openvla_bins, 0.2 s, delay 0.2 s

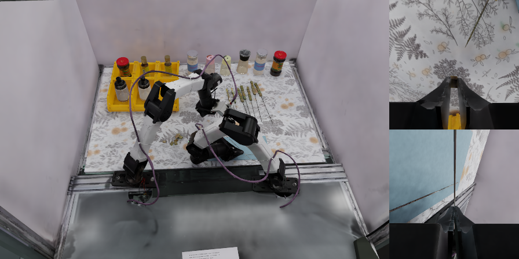R 205 98 1320, 75 -13 64, 35 -75 -57, 1. L 47 -73 1432, 21 65 73, -49 72 -49, 10. Camera 1155, 0 -61 -79

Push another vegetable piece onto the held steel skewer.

128 128 128 128 128 128 0 130 129 127 129 129 128 22
